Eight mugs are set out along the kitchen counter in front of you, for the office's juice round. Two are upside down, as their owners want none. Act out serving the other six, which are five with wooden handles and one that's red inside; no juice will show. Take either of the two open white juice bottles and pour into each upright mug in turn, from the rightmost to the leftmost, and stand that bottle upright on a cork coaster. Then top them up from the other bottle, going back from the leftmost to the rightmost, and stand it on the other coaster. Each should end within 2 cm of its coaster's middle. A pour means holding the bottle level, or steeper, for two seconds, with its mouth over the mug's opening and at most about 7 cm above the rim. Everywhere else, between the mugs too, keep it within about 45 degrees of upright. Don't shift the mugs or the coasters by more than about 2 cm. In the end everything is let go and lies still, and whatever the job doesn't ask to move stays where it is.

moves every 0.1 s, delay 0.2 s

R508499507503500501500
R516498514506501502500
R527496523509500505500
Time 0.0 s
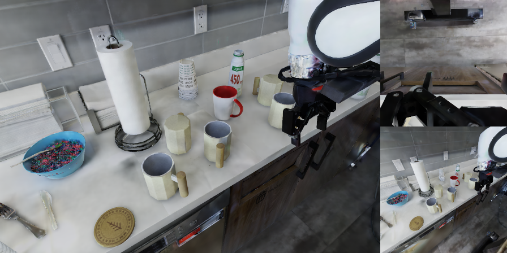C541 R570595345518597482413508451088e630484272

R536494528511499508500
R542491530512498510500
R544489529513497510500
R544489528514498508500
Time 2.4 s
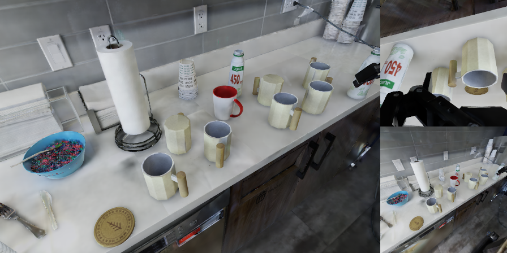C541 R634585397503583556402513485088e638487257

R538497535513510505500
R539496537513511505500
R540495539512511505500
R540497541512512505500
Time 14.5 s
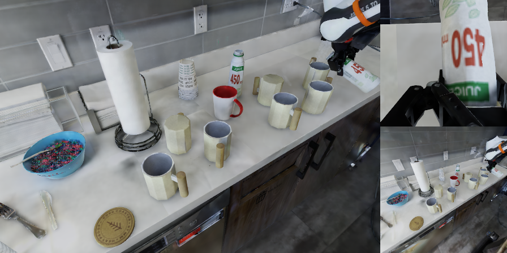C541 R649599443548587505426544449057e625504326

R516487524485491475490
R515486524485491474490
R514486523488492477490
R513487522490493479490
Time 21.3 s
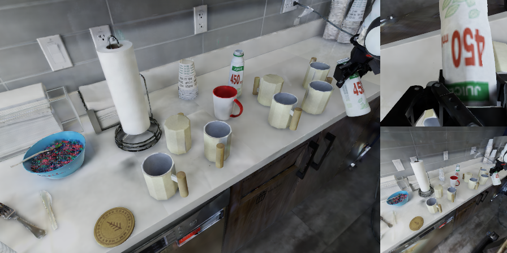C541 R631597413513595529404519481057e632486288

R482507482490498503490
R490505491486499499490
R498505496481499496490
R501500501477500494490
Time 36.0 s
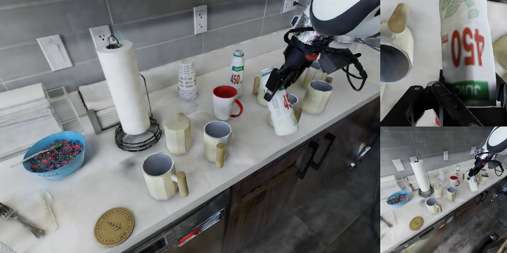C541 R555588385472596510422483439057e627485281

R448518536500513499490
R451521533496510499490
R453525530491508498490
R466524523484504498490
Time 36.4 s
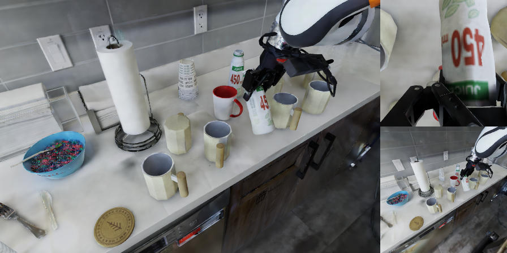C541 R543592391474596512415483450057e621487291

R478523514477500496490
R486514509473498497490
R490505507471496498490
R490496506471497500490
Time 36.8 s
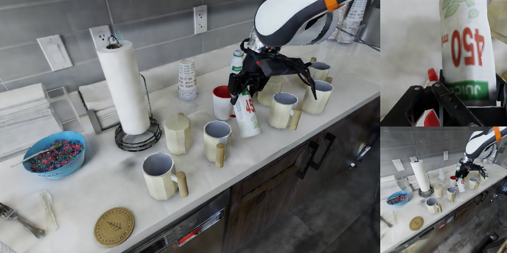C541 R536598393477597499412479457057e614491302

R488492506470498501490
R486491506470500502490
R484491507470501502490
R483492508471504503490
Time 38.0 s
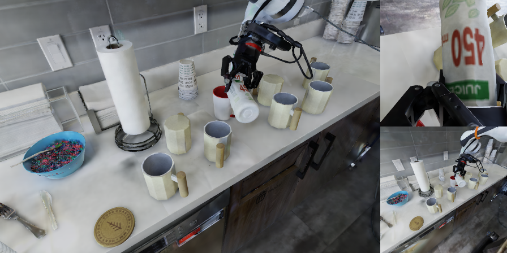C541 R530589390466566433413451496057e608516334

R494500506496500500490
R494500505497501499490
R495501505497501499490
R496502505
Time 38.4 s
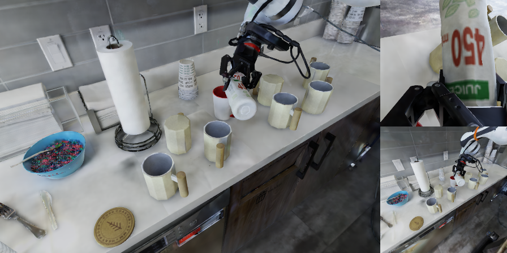C541 R529588391464563431413450499057e608519336

R497502506
R498500505
R499497504
R499496502
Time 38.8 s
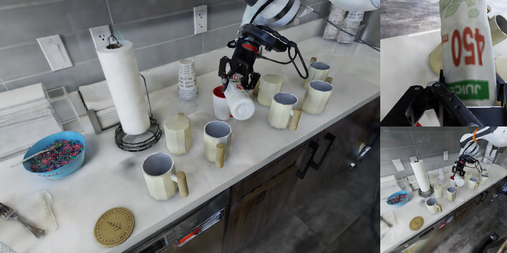C541 R528589391465561429413451502057e607522338

R500496500
R500498499
R501500498
R501500498
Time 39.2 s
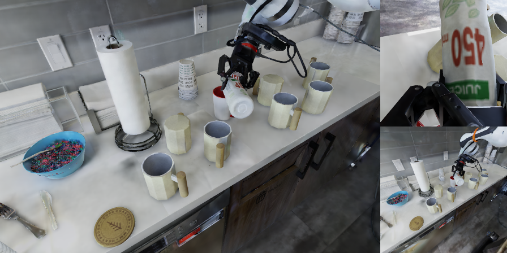C541 R528589393464561430413451502057e607523339

R501500498
R502500498
R502500498
R502500498
R501500498
R501500498
R501500498
R501500498
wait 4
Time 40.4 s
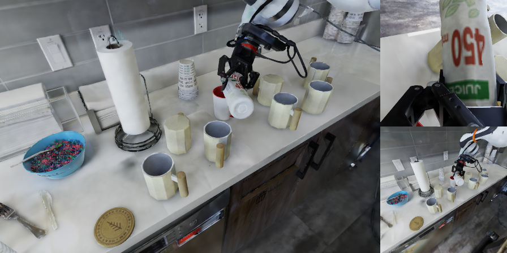C541 R528589392464561429413451502057e607523339

hold
hold
R500502501
R500502502
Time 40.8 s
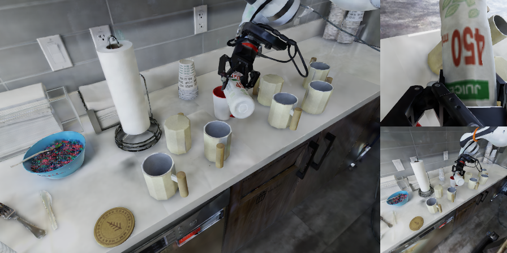C541 R528588392464561429413451502057e607522338

R499502502
R499501502
R499501502
R499501502
R499501502
R499501501
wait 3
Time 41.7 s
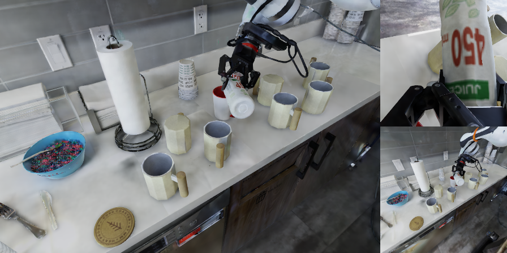C541 R528588392464561430413451502057e607522338

R502504500506497500490
R505507500511494499490
R508511500518492497490
R511512498523490495490
R512512497526490495490
R515511496527490495490
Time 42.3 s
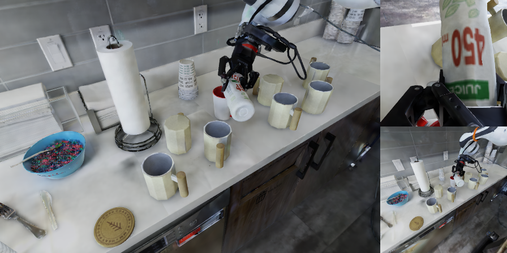C541 R528590394465566433413450496057e607521337

R517512496528492495490
R518513497528493496490
R518514498528495497490
R517514498528496497490
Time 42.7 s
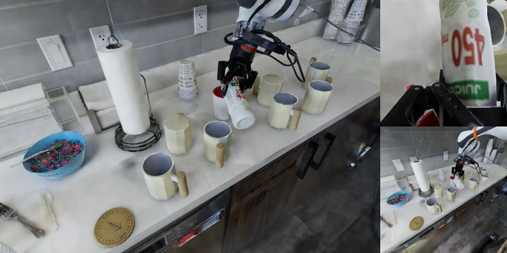C541 R529594395473583451413457476057e606511328

R515512499528498498490
R513509500528500498490
R511501500528502499490
R510493501528503499490
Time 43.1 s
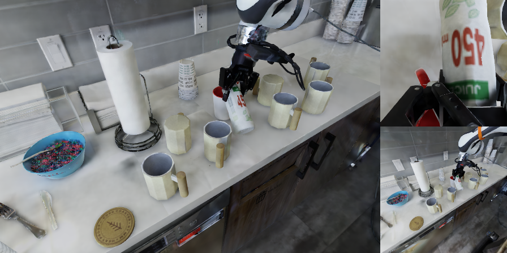C541 R530599398475594479413469461057e609500315

R510487488526500499490
R510484476524497498490
R511487461519492497490
R512490452515489496490
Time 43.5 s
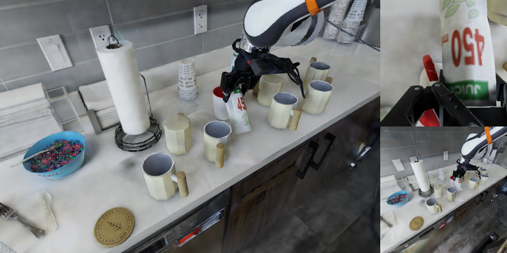C541 R531599399475597506413480454057e612493304

R512493448511487494490
R511495448509486494490
R509496449508485493490
R508497450508484493490
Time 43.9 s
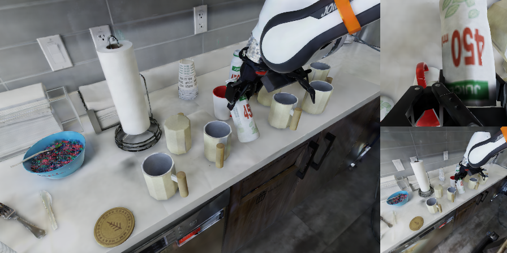C541 R532597386477596517419491443057e617488292

R506498451507483492490
R503500452506483491490
R500504456503484488490
R498508460500485485490
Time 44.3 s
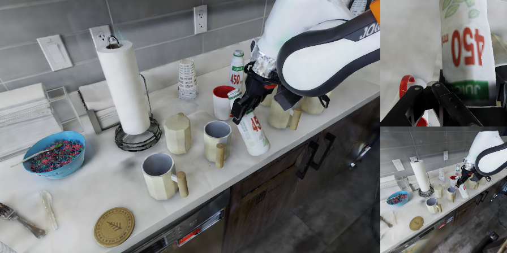C541 R534597371481596520428500431057e621486283

R499506473499490487490
R502505485495494484490
R504505494492498480490
R504501499489500476490
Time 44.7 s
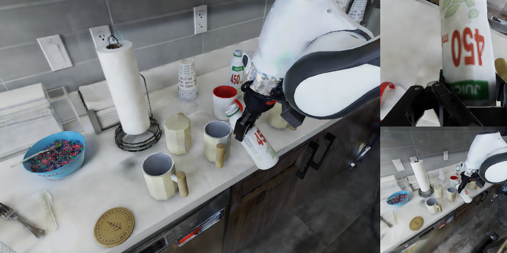C541 R533600359489598519439509421057e622485280

R499498502488501474490
R495496505487501473490
R493494506486501473490
R491493508486502473490
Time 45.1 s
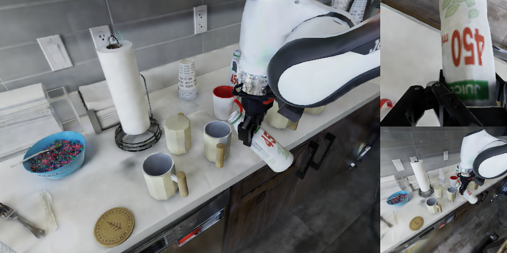C541 R538601356507599510443513419057e620486282

R490492509487502473490
R489491509487502472490
R489490509487502472490
R488488510487502472490
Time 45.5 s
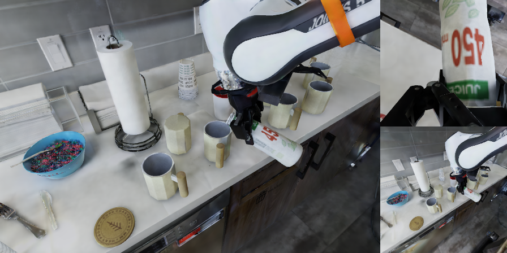C541 R539598354531595497447514416057e610490293

R487487511487502472490
R487488511489502474490
R487489511491501477490
R488493511494501484490
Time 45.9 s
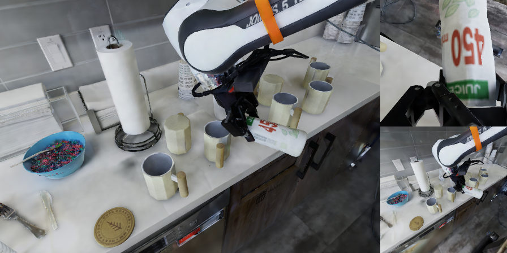C541 R539594354556581483451516414057e596500306

R490495510497501490490
R493495509499501494490
R496493508500501495490
R497492507501500496490
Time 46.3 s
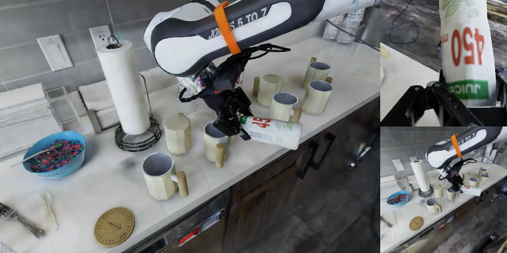C541 R537594355566572478453516413057e587510312

R498493507501500496490
R497495506
R496496505
R496497504
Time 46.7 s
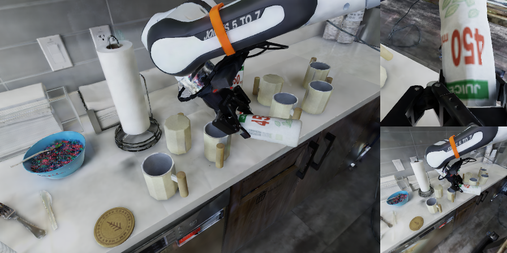C541 R537593356568569477454517413057e585512313

R497497503
R499498502
hold
hold
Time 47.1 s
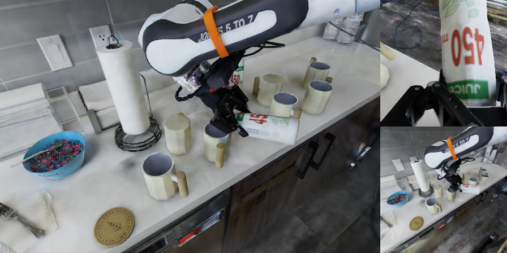C541 R536592357569569477454518413057e583514314

hold
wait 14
R500502500503500506490
R500506500505500511490
R501510499509500518490
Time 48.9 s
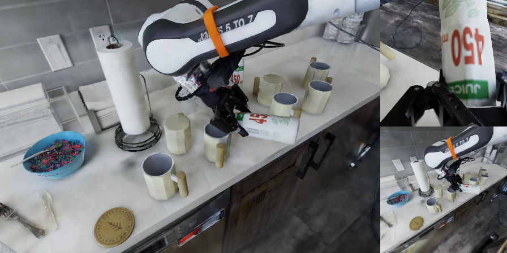C541 R536593357569569478454518413057e584513313

R503511496511501522490
R504511493512502525490
R506510490512503526490
R506509489513503526490
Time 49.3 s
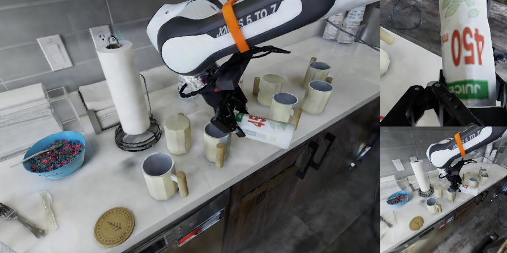C541 R535596360558580485453518414057e591506310

R506509488513504526490
R504509489513504526490
R502508490513504526490
R500506492513504526490
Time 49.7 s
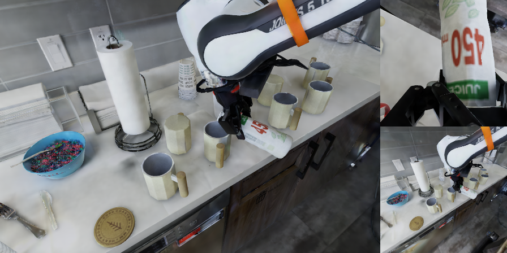C541 R535599360536593497449516415057e604494299

R498504494513504526490
R497497495512504527490
R496491496512504527490
R491479482509508524490
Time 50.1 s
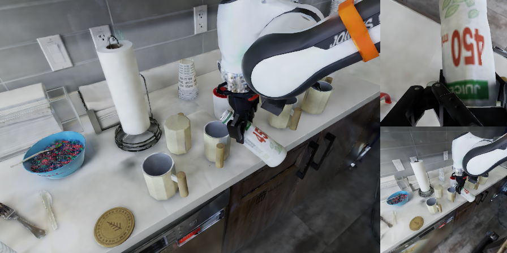C541 R533602359512599509445514417057e614488288

R486469467507512520490
R478469458503515515490
R471473453501516511490
R469480456499515509490
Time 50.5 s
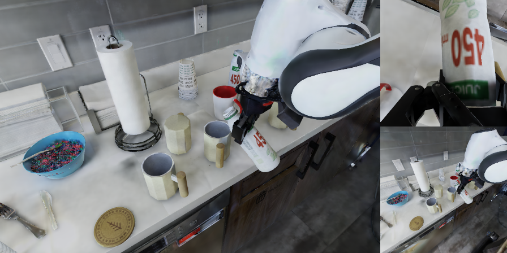C541 R531598355492598519438510422057e622485278

R465487461498515508490
R462492465497515507490
R460494468496515506490
R455494469496515506490
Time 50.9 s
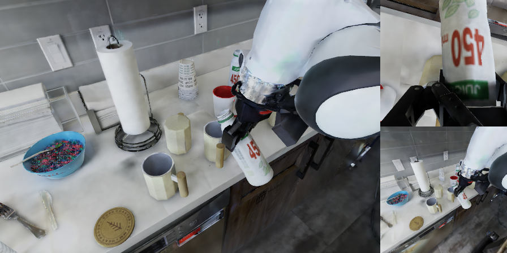C541 R524592342487597522428506431057e626485271

R450494470495515506490
R449496472495514505490
R448498473495514505490
R448499473495514504490
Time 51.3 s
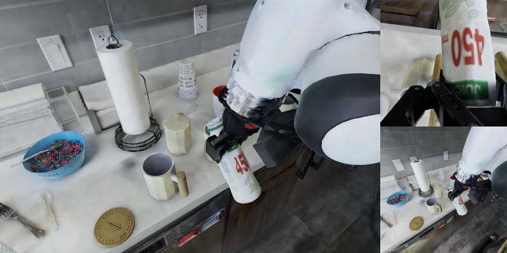C541 R515591332485596522420501440057e624485270

R447500473494515503490
R447500473494515503490
R445503476493515503490
R444506479493515502490
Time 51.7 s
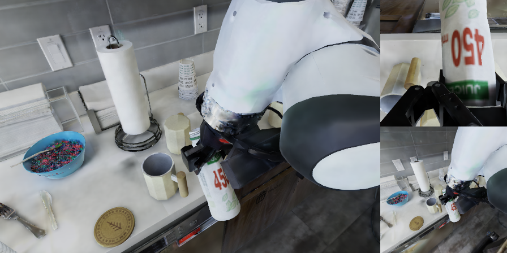C541 R505590325483596522414496449057e620485273

R443511485494515502490
R442516491494515502490
R445522495490514501490
R450526497486513500490
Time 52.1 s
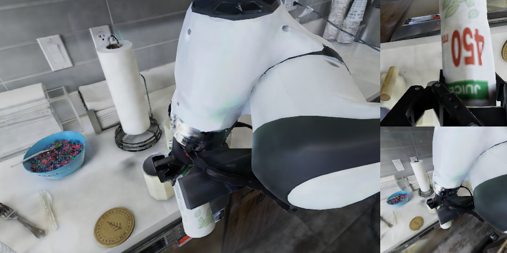C541 R491592318482596521408491461057e612487280

R460521499487510499490
R471516497482507498490
R480511494477506496490
R485504492473504495490
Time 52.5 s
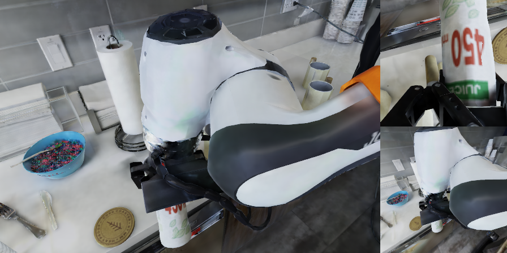C541 R482598317482597516406487469057e603491288

R487498492470502495490
R486493491469501496490
R485491491468501496490
R485489492467500496490
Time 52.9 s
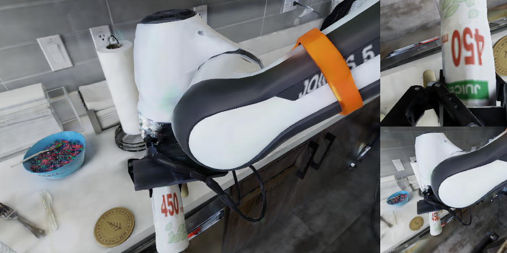C541 R481601316487599494404486477057e599494295

R484488492467500496490
R483486494466500497490
R483485496466501497490
R483483497466501497490
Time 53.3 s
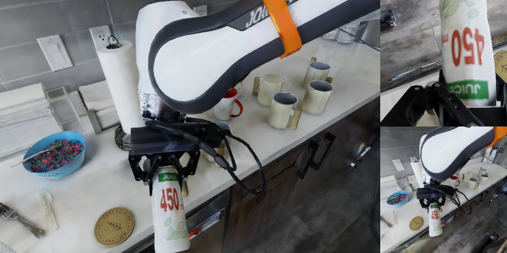C541 R482599314492594468403485481057e597499303

R483481498466501497490
R483481499469501498490
R483482500472501499490
R484485501479501500490
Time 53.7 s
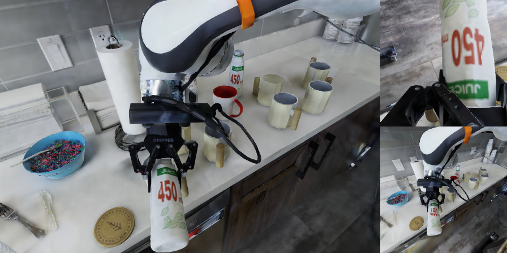C541 R482596314496582443402485486057e593506312

R485488500486501500490
R486490499490501501490
R488490498493501501490
R490490498493501500490
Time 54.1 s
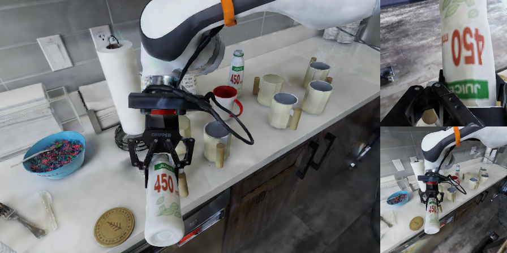C541 R480594314497573431402484488057e591512319

R491491499494501500490
R491493502495501500490
R492496503497502500490
R494498502
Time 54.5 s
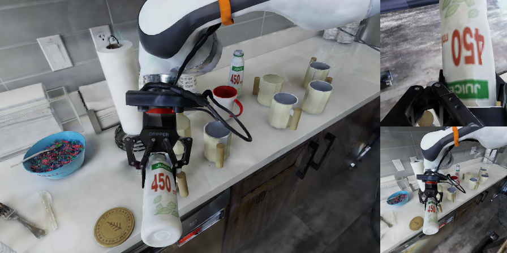C541 R479593313497571429402484488057e590513320

R497498500
R499498499
R501499498
R501499499
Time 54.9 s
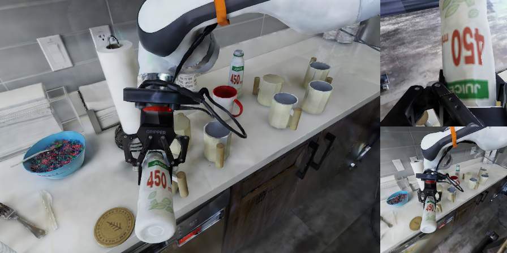C541 R477592314495568427402483490057e589516322

R502500500
R502501500
R502501500
R502501500
R502501501
R502501501
R502501501
R502501501
R502501501
R502501501
R502501500
R502501500
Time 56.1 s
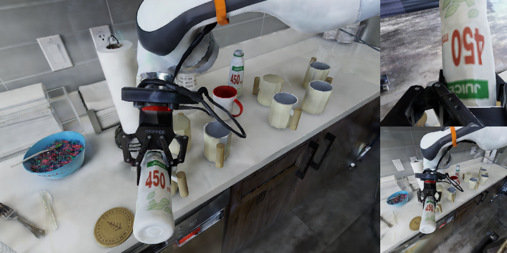C541 R477591314495568427402483490057e589516321

R502501499
hold
hold
hold
